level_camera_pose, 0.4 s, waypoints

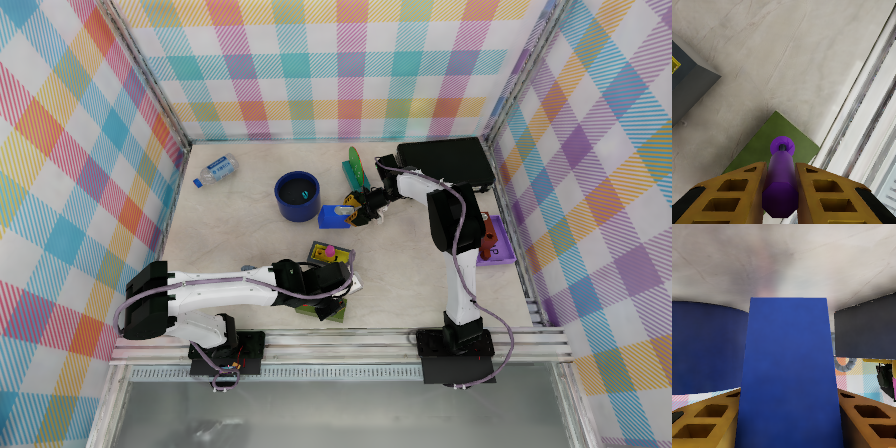R 22 884 547, -84 53 -15, 18 0 -98, 40. L -12 851 265, 36 91 18, 46 -1 -89, 15. Camera 967, -1 87 50, 100 1 0
R506721387416553485518500402040 L497713316536591518546499411015

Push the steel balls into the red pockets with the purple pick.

R506721387416553485518499402000 L497715316537591518546499411000
